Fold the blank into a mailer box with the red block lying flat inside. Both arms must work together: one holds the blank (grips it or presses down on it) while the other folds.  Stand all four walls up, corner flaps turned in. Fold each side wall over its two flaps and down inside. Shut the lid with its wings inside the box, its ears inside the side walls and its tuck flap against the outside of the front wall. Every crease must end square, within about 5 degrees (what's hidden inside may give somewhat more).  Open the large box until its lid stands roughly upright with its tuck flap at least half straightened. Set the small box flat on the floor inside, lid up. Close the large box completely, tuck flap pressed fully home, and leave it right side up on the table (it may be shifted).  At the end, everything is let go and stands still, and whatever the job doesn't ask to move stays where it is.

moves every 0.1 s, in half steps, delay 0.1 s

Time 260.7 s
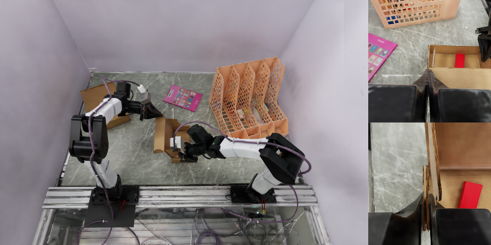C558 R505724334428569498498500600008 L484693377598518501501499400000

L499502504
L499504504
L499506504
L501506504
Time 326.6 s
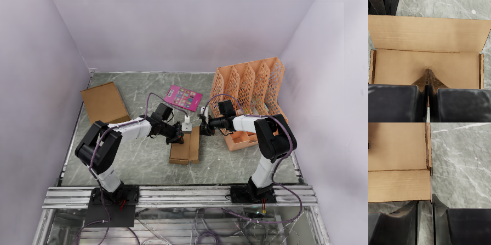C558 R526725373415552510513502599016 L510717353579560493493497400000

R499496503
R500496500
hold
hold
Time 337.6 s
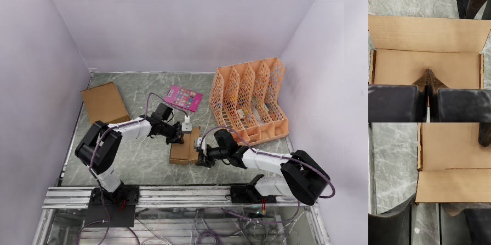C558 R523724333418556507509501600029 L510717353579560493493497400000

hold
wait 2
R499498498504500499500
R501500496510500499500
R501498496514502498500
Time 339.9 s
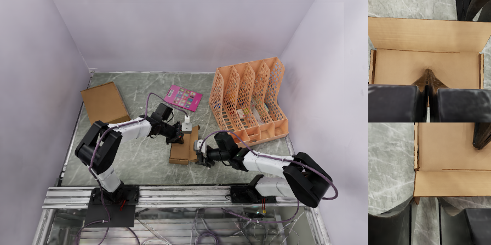C558 R523724334418556513509490599029 L510717353579560493493497400000

hold
hold
R499498496
hold
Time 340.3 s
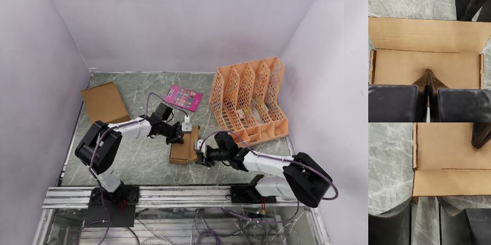C558 R523724335419556514510489599029 L510717353579560493493497400000

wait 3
R501500496494498502500
R499498492492498501500
R500496485488498502500
R498496482484498501500
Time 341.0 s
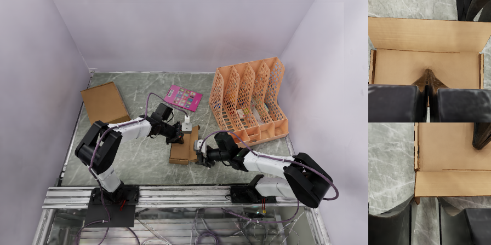C558 R523724334419556513510490599029 L510717353579560493493497400000

R498492480484498503500
R496490480484498503500
R494490481489498504500
R495490483492498502500
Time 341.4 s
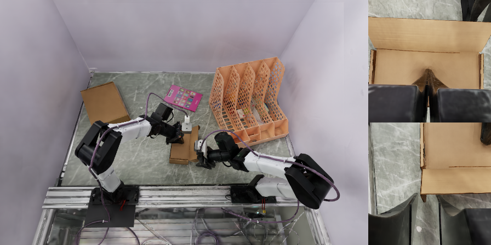C558 R523724332419557510510497599029 L510717353579560493493497400000

R494492487494498502500
R495494491
R498498494
R499498496
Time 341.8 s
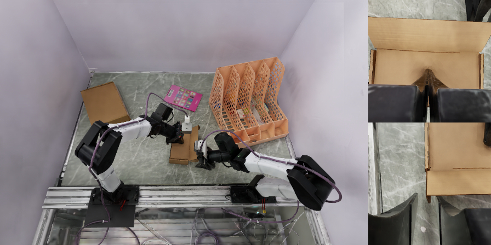C558 R523723330418556509510499599029 L510717353579560493493497400000

hold
hold
R497498499
R496496499
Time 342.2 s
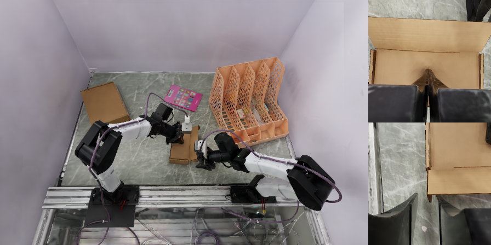C558 R523724330418557509510500599029 L510717353579560493493497400000

R496496499
R496496501
R496496501
R497496503
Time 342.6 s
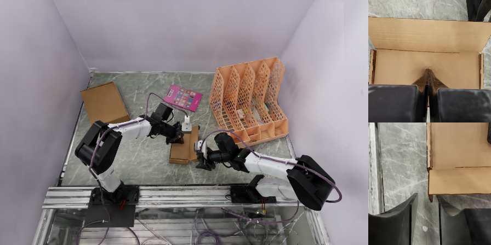C558 R523724329418557508510500600029 L510717353579560493493497400000

R497496503
R497496503
R497496503
R499498503
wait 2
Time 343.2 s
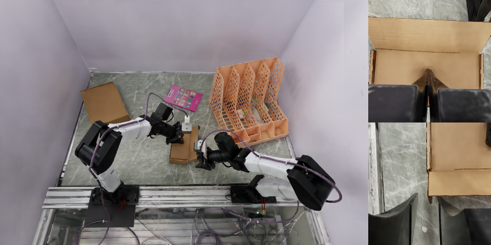C558 R523723330418556508509500600029 L510717353579560493493497400000

hold
R500500500500500500484
R500500500500500500485
R500500500500500500489
hold
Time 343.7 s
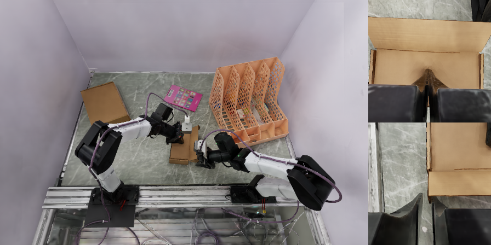C558 R523723330418556508509500600014 L510717353579560493493497400000

hold
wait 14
R500500500500500500510
R500500500500500500510
R500500500500500500507
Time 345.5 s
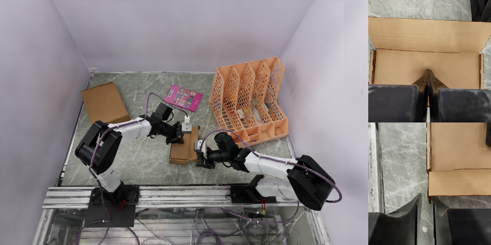C558 R523723330418556508509500600020 L510717353579560493493497400000

hold
hold
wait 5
R500500500500500500486
R500500500500500500486
